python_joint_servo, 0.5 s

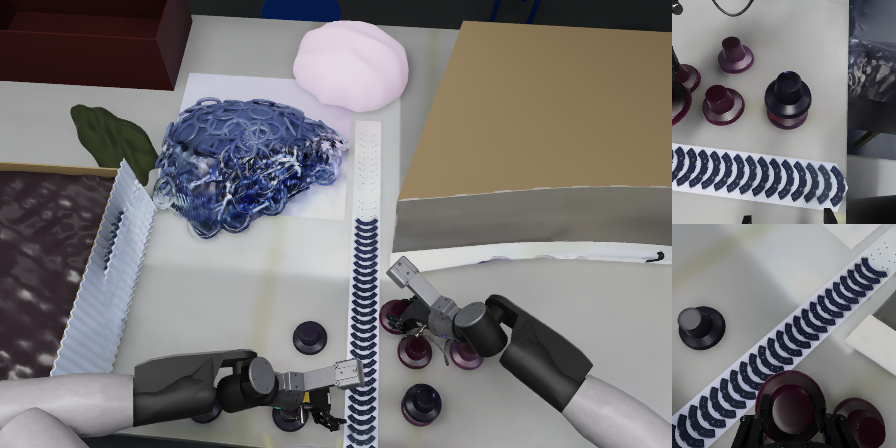R joints 65 57 -83 -106 75 45 -3, 461 -107 126, 38 43 -82, 74 -67 0, 40. L joints -74 56 105 -128 -62 39 -5, 273 12 112, 10 -56 -82, -99 -17 0, 70. Camera 50 19 1222, 49 1 -87, 6 -100 2
right.servo_j([1.133, 0.998, -1.441, -1.857, 1.311, 0.786, -0.047])
right.gripper.move(0.040)
left.servo_j([-1.288, 0.972, 1.824, -2.241, -1.076, 0.683, -0.079])
left.gripper.move(0.070)

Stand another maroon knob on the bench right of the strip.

right.servo_j([1.135, 1.152, -1.460, -1.800, 1.234, 0.710, 0.104])
right.gripper.move(0.020)
left.servo_j([-1.244, 0.782, 1.734, -2.198, -1.245, 0.770, 0.108])
